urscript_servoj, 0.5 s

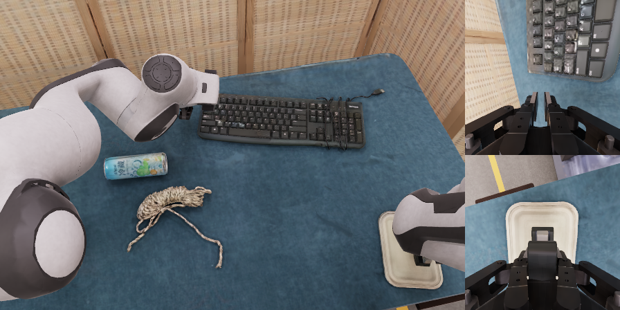R joints -13 -3 -26 -163 -4 160 117, 288 -469 74, 0 0 -100, 29 96 0, 27. L joints -1 55 -25 -80 53 160 7, 778 -52 89, 51 -16 -84, -81 25 -54, 10. Camera 115 -21 879, 51 -11 -86, -21 -98 0
servoj([-0.2300, -0.0528, -0.4509, -2.8450, -0.0635, 2.7948, 2.0394]) # right
rq_move(174) # right
servoj([-0.0088, 0.9682, -0.4410, -1.4041, 0.9260, 2.7850, 0.1173]) # left
rq_move(225) # left

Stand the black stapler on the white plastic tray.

servoj([-0.2192, 0.0346, -0.4306, -2.8396, 0.0614, 2.8697, 1.9430]) # right
rq_move(207) # right
